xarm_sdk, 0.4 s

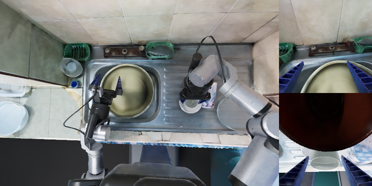R 320 -199 57, -34 0 -94, 0 -100 0, 80. L 443 226 125, 96 -13 -25, -13 -99 0, 103. Camera 303 4 896, 7 8 -99, 2 -100 -8
right.set_servo_cartesian([320.0, -199.2, 56.6, 179.8, 19.9, 0.0])
right.set_gripper_position(657)
left.set_servo_cartesian([443.1, 225.6, 125.5, 179.1, -75.8, -6.6])
left.set_gripper_position(850)

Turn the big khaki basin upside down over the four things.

right.set_servo_cartesian([294.7, -217.4, 103.7, 179.0, 18.6, -3.8])
right.set_gripper_position(664)
left.set_servo_cartesian([436.4, 211.9, 122.6, 190.2, -58.8, -19.4])
left.set_gripper_position(386)
